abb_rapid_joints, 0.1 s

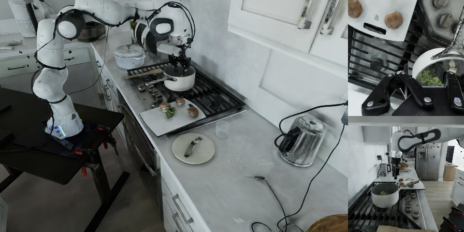R joints 22 18 9 -91 -2 114 -39, 588 331 197, 8 6 -99, -92 38 -5, 56. Camera 905 -755 744, -25 76 -61, 95 31 0
MoveAbsJ [21.7,17.6,8.6,-90.8,-2.3,113.5,-38.7], vmax, fine, tool0;
g_MoveTo 56.1;

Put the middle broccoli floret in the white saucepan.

MoveAbsJ [18.1,15.6,9.0,-93.8,0.3,112.5,-50.0], vmax, fine, tool0;
g_MoveTo 55.8;
